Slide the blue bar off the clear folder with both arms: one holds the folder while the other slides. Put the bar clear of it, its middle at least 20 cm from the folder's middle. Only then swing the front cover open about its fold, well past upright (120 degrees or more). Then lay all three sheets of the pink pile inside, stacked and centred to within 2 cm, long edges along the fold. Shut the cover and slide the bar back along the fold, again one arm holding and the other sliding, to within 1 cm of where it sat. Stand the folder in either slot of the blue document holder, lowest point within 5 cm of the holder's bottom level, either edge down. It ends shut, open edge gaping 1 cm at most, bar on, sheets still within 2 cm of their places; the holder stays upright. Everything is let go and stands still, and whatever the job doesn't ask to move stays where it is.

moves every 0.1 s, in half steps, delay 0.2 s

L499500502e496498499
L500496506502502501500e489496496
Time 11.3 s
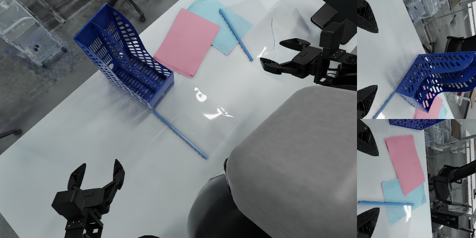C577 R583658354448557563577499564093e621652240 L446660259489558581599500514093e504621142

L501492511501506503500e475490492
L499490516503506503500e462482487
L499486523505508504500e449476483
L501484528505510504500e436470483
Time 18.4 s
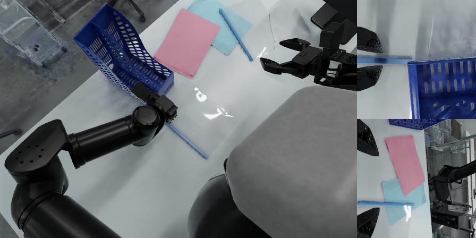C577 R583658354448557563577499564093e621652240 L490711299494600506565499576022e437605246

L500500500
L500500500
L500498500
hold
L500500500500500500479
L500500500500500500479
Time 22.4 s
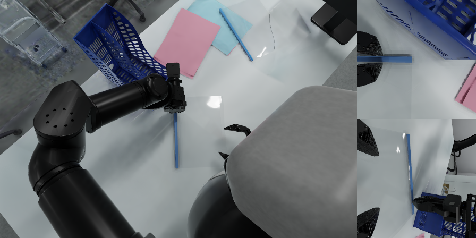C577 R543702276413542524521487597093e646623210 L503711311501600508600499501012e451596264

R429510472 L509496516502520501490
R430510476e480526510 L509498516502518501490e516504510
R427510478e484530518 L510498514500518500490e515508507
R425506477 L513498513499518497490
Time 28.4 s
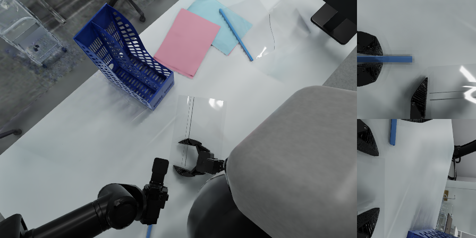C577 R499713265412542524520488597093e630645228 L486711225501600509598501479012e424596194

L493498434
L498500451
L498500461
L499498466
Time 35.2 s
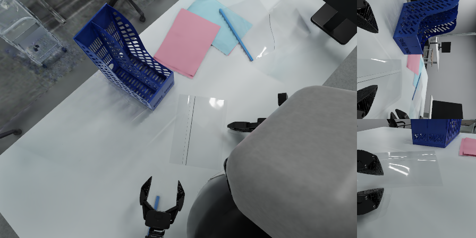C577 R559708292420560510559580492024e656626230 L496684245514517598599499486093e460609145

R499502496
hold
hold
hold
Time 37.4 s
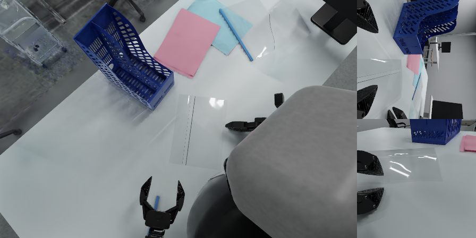C577 R558711293419558510558581492022e654629232 L496684245514517598599499486093e460609145

hold
R497500501
R495500503501502498500
R489500502
R482500502
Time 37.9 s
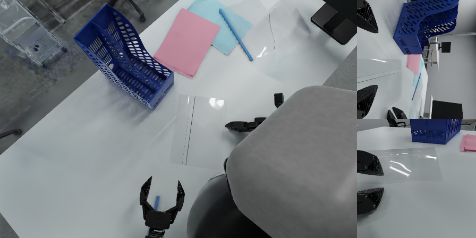C577 R557711293420559510559581492022e654629232 L496684245514517598599499486093e460609145

R478500503
R478500503
R484490503503500516500
R491480501504500531500
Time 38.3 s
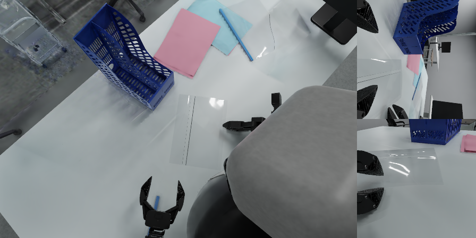C577 R554711294420559510559581492022e653631232 L496684245514517598599499486093e460609145

R497478501504502537500
R496478501504502537500
R491474501503500535506
R488468504504500531506
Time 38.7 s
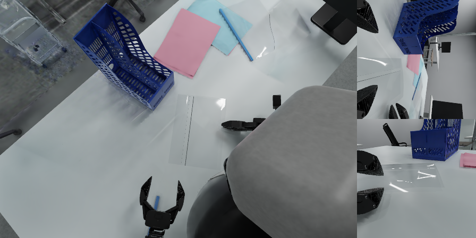C577 R552706294408537512536593495022e652631233 L496684245514517598599499486093e460609145

R483452507504500520510
R479442506501500509508
R471424505501500503507
R468420506501502498500e497492472
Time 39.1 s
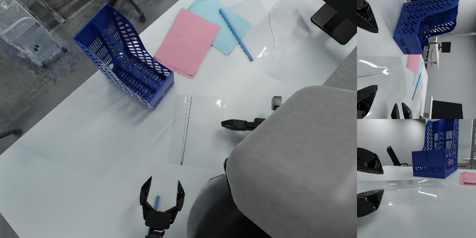C577 R549698294403523512523597497031e651632233 L496684245514517598599499486093e460609145

R462418506501500496500e490498473
R459420509
R452422511501500498500
R446428509501500496500
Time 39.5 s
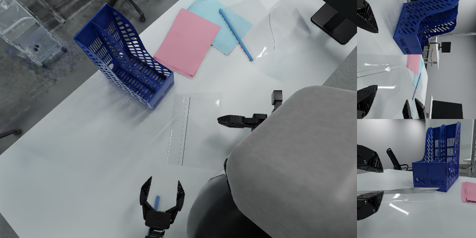C577 R540682296404527512526596496035e651632230 L496684245514517598599499486093e460609145

R439430511503500499500
R433434511501500498500
R431444511
R429448510502500501500
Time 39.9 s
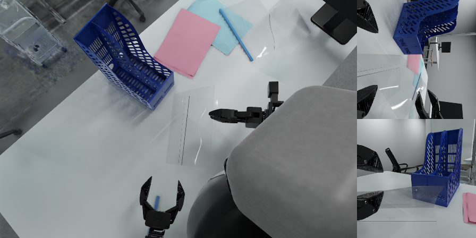C577 R529670298406531512530595496035e647636231 L496684245514517598599499486093e460609145

R449464506
R450468504500500500500
R449476508
R446470505
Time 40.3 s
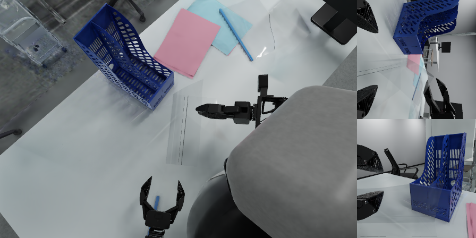C577 R520666299406533513533594495035e642641234 L496684245514517598599499486093e460609145

R467480504
R473486504500500500500
R473490506
R471486505
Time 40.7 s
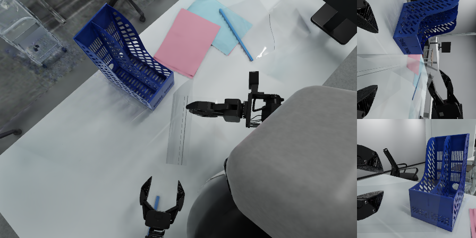C577 R513663300407533513533594495035e636645237 L496684245514517598599499486093e460609145

R477490505e493508521
R482496504500500500500e499504521
R485496499
R487496502
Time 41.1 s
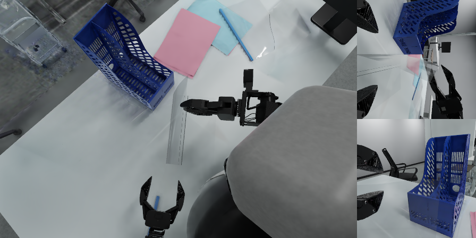C577 R508661301406533513533594495035e634647239 L496684245514517598599499486093e460609145

R488496504
R486496504
R489496502501500498500
R493496502e504500512
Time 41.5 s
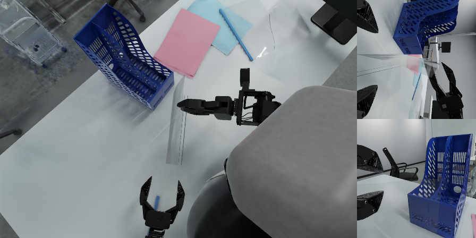C577 R505661301407533512533594496035e633647242 L496684245514517598599499486093e460609145

R497496501e508498509
R499496497
R498494499
R498494499
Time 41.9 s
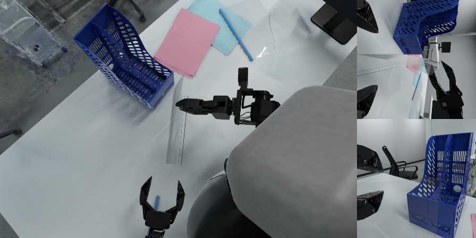C577 R505661301407535512535594496035e633648243 L496684245514517598599499486093e460609145

hold
hold
hold
hold
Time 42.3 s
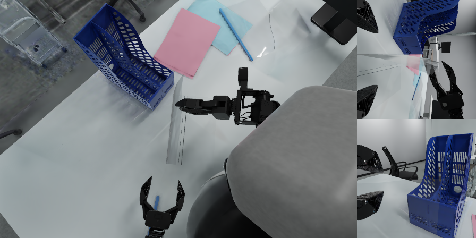C577 R505660301407534512534594496035e633648243 L496684245514517598599499486093e460609145

L504500520
L509500541499500502500
L506496534
L507494530
L509498530502500501500
L508496532
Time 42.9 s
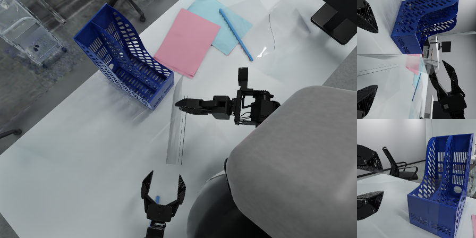C577 R505660301407534512534594496035e633648243 L497685251514518597599500486093e460611146

L504498518
L505498516499500502500
L505498516
L504494518
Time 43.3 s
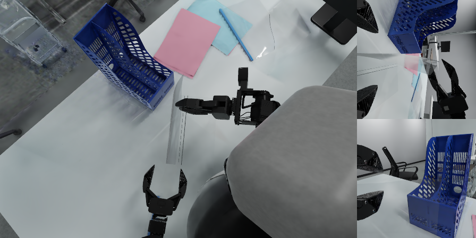C577 R505660301407534512534594496035e633648243 L498685256514518597599502485093e461613147

L504496514
L502498511
L502500511
L502498511
